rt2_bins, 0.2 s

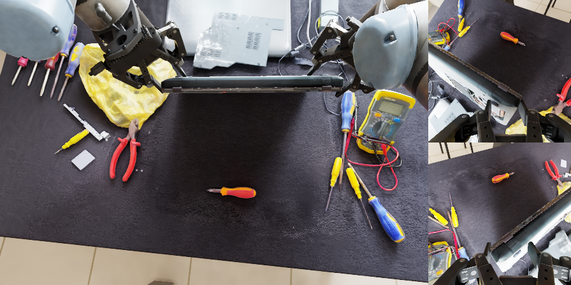R 555 -121 185, -17 37 -91, 46 85 26, 64. L 538 173 187, -13 -39 -91, -56 79 -26, 49. Camera 257 38 702, 30 7 -95, 10 -99 -4

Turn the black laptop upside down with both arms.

0 129 127 128 127 128 127 183 128 129 128 128 128 129 214
